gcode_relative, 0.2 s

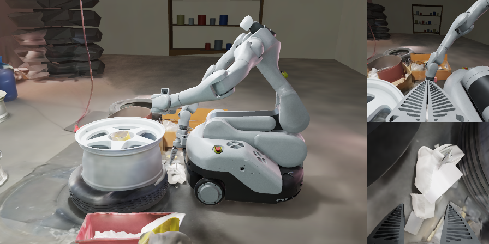R 427 -156 56, 9 25 -96, 92 34 18, 99. L 429 55 510, -2 -92 -38, -100 0 3, 0. Camera 109 1775 1073, 14 -93 -34, -99 -15 0

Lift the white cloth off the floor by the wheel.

T1 G91 G1 X-0.3 Y0.2 Z-3.0 A0.0 B0.0 C0.0 S100.9
